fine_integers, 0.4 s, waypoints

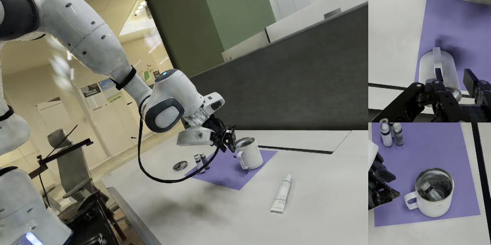R 600 -158 126, 40 10 -91, -21 98 2, 35. Camera 180 -693 407, 48 86 -19, 77 -51 -39
60025,-15751,12561,-2843,27000,874,3543

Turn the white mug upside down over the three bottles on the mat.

61113,-16916,10470,-3495,26009,942,3617
